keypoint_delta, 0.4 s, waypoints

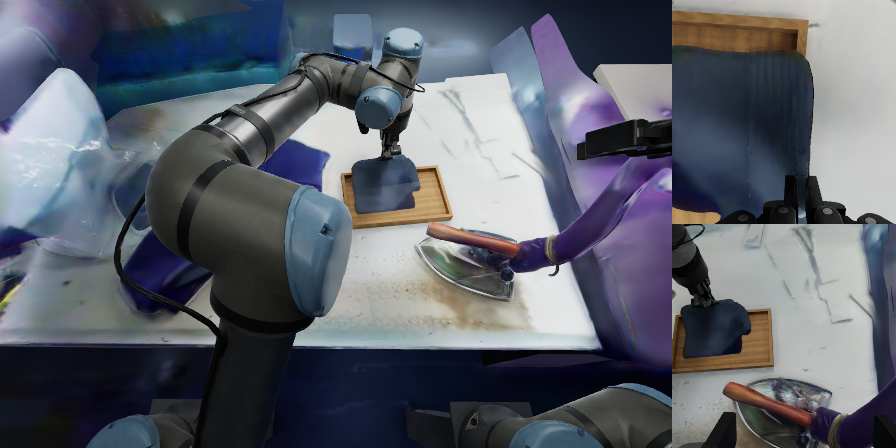R 359 333 284, -1 87 50, 100 1 1, 88. L 127 685 579, 0 100 -1, -16 1 99, 9. Camera 771, -1 88 47, 100 1 0

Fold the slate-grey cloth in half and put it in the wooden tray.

L500495475501500492499500508
